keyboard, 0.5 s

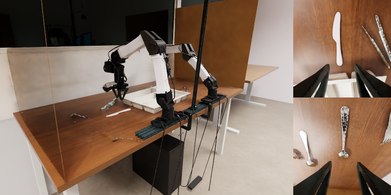R 162 325 1553, 10 98 14, -80 -1 59, 49. L -165 329 1010, -2 100 0, -64 -1 77, 49. Camera 428, 0 31 95, 100 0 0

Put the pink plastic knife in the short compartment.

L> d3 f13 s2 q1
